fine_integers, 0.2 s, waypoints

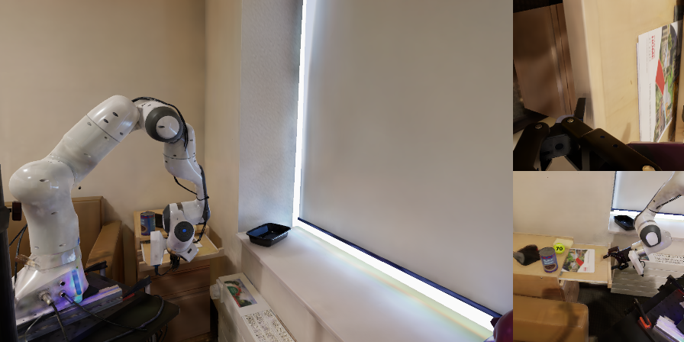R 477 43 -11, 47 66 -58, 41 41 81, 86. Camera -374 -823 518, 88 45 -12, 46 -89 2
47749,4313,-1095,9115,24359,12943,8580

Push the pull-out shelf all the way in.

52343,10820,-1068,7988,21914,15514,8580
